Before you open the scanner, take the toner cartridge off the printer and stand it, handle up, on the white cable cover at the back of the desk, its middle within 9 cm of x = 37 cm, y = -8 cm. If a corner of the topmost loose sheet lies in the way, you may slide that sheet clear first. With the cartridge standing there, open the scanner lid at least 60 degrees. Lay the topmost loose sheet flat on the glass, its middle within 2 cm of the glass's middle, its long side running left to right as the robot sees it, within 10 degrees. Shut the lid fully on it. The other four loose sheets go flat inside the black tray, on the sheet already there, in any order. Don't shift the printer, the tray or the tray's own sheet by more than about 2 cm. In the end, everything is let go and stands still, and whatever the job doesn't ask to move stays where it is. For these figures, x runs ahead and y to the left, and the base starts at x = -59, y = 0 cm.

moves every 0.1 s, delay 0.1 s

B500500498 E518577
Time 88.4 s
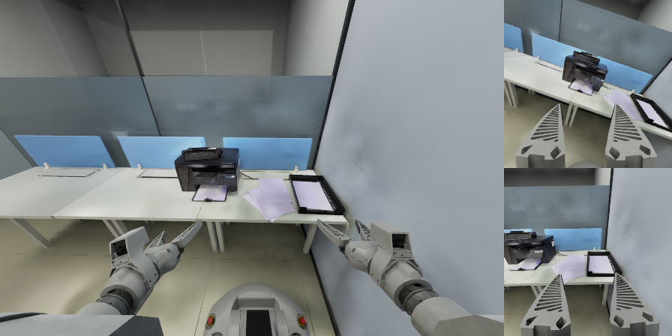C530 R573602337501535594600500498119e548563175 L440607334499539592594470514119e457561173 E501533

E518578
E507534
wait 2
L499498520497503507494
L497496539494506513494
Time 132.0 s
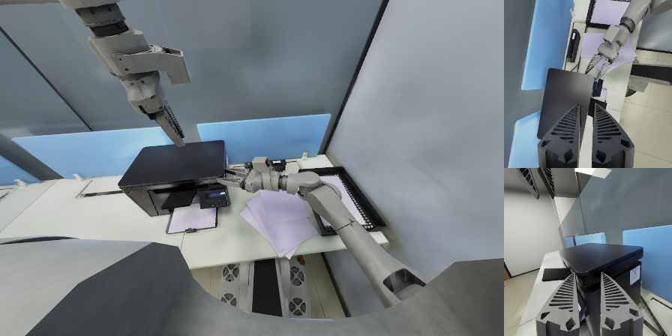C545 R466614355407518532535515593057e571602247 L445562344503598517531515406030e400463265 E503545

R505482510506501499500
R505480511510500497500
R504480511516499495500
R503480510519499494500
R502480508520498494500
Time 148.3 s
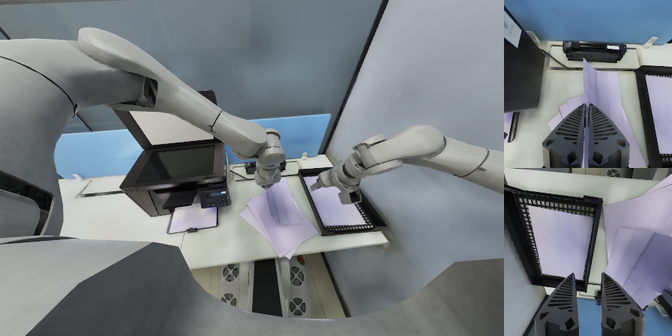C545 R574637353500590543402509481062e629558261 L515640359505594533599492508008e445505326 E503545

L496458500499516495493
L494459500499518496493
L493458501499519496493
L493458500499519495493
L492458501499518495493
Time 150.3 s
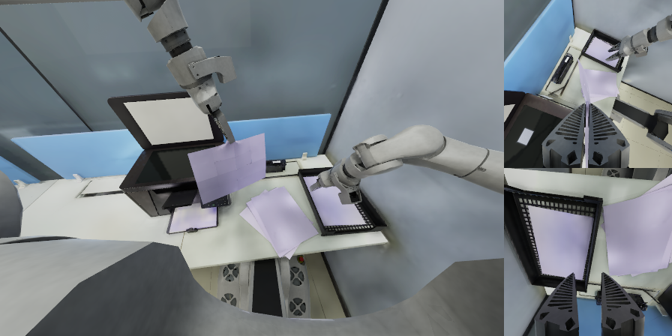C545 R574637353500590543402509481062e629558261 L476568352527596505546492411008e405473291 E503545

L453483500507510506493
L455493505505511504493e484498471
L459503513503513501493e488502480
L462505522503514499493
L462514526501513498493
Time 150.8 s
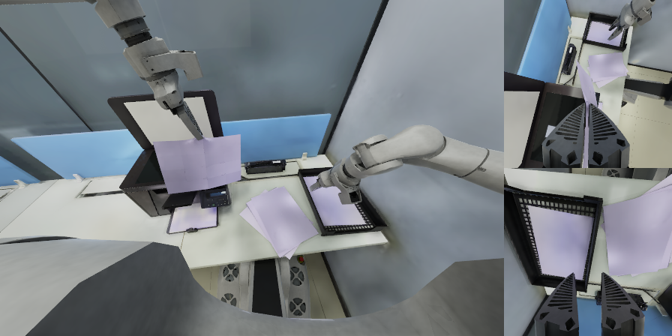C545 R574637353500590543402509481062e629558261 L454567356520598508529502404008e398473280 E503545

L461520527499513498493
L464523527500509500493
L466524526501506501493e506503514
L470524525502503502493e509499514
L474517529504501504493
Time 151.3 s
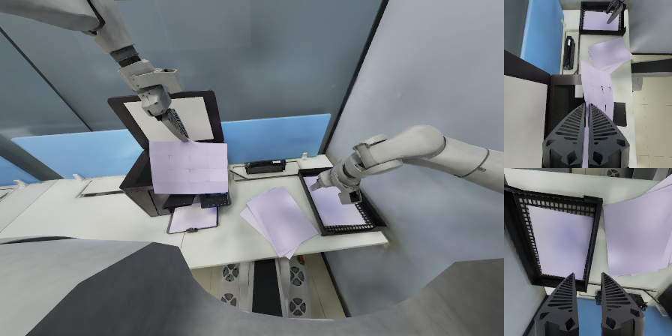C545 R574637353500590543402509481062e629558261 L435578369521598505513503401008e397478284 E503545

L475518527503500504493
L472522526503500505493
L474523525505500504493
L476523524506500504493
L478523521508501503493e498506502
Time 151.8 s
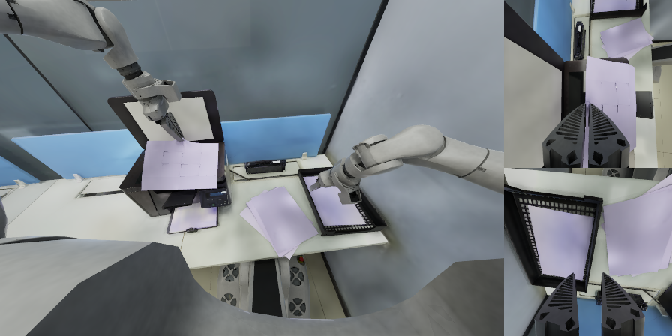C545 R574637353500590543402509481062e629558261 L422587384514598514513512402008e399480290 E503545

L481523518509502502493e493508496
L488518518512503501493
L488520516514502501493
L490520514514503501493
L492519513514503501493
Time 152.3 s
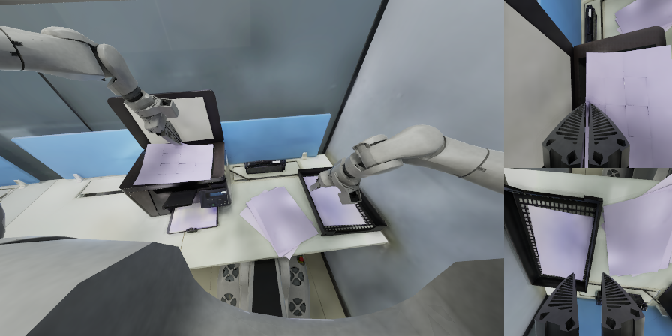C545 R574637353500590543402509481062e629558261 L412600394510593535508534406008e392488286 E503545

L494517511513503500493
L495514510511503499493
L496510509509502499493
L497509506507501500493
L499506504505501500493
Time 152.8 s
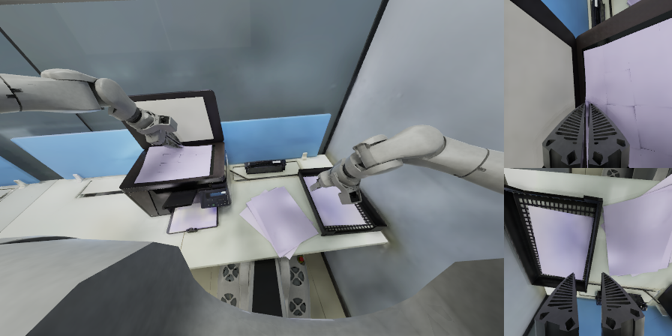C545 R574637353500590543402509481062e629558261 L408607399511585551505551414008e386497279 E503545

L500503503503501500493
hold
hold
hold
hold
R483508506499493502513 L501501499500500500514
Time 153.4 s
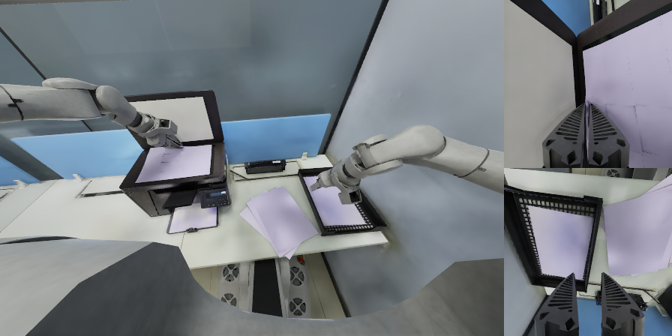C545 R574637353500590543402509481062e628559262 L408608400511584553504553415008e385499278 E503545

R466516512497486503513 L500501500500500500505
R458519516496484504517 L499500500500500500516
R457517518497485504512 L499500500500500500510
R461520514497488503511 L504489493496499500507
R465522510498491502506 L508478485492497499500
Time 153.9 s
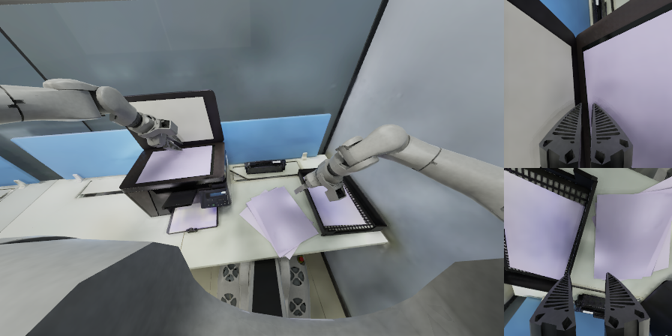C545 R559647359487592536409503459085e620568271 L409608399511585552504552415023e385499277 E503545

R471523506499495502500 L511470484492496499500
R476525502e490507507 L511470484492496499500
R482524499e494504504 L513470482492496499500
R487515506 L514470480492496500500
R489513504 L519470475492496500500
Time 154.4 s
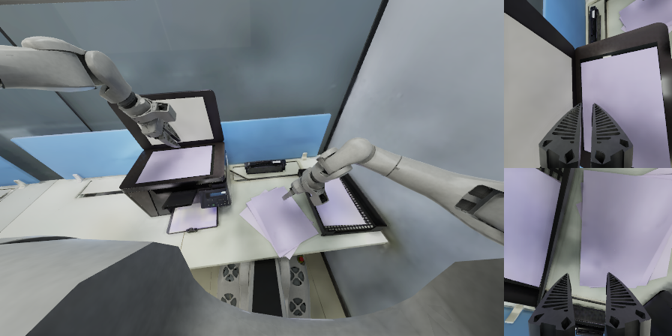C545 R547660360483593533411501453088e613574276 L414595389510591539510538408024e387491276 E503545

R489513500 L522470471492496501500
R493509499 L527469467492496501500
R495506499 L531469463493496501500
R498503501 L532470460493495502500
R498502500e503495503 L531470460493495502500
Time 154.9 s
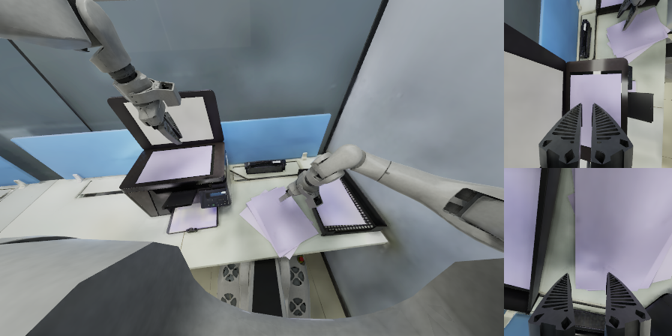C545 R544664360483593534411500454088e610576276 L428580373507596527517525405024e391480274 E503545

Re504494503 L527472458494494501500
R500495505 L525474457495494500500
R498496502 L521477461496494500500
R498498500 L518480465497494500500e511479485
L514485471497495500500e512479486
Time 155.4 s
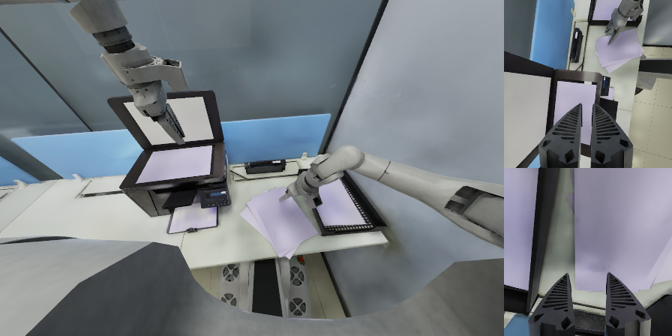C545 R544665360483593534411501454088e611575277 L441568352505598518527516405024e395470270 E503545

L509484480499497501500
L506489487
L504495491499498500500
L502498494e508490494
L500500497e508490495
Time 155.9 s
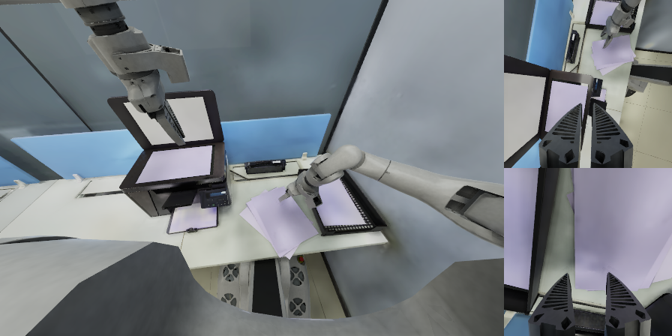C545 R544664360483593534411500454088e611575277 L445563344504599516531514406024e399465265 E503545

L501496502
hold
hold
hold
hold
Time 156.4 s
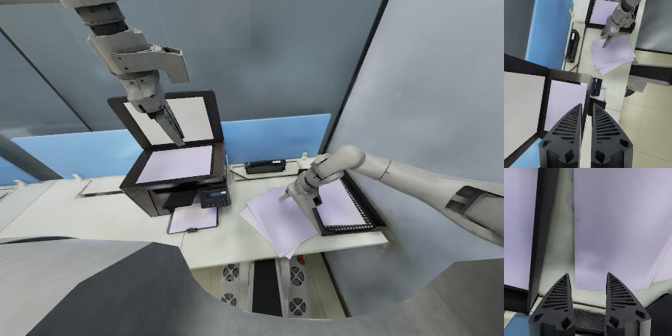C545 R543664360483593534411500454088e611575277 L445562344504599516531514406024e400462264 E503545

hold
hold
R500503500
R499505500
R501506501
R501505501
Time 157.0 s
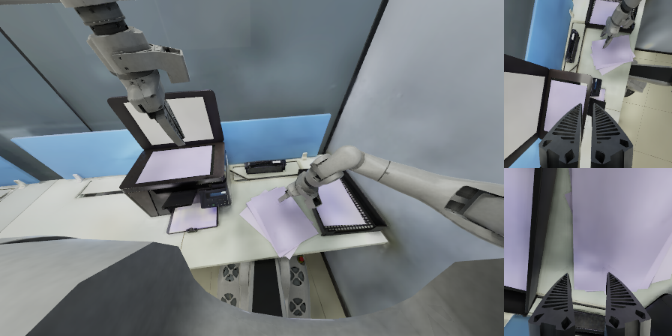C545 R543665360482593534411500454088e611575277 L446562344504599516531514406024e401462264 E503545

R502506500
R502507500500499499500
R501508500
R501506500
R502506501
